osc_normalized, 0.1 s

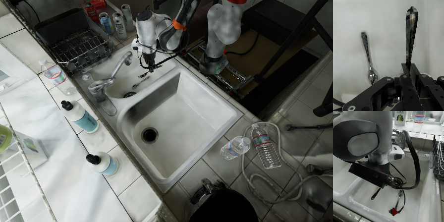R 393 -152 -24, 0 -2 -100, 9 100 -2, 8. Camera 737 434 723, -28 -36 -89, -78 62 0

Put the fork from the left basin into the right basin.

[0.013, -0.012, -0.086, 0.000, 0.000, 0.000, 1.00]
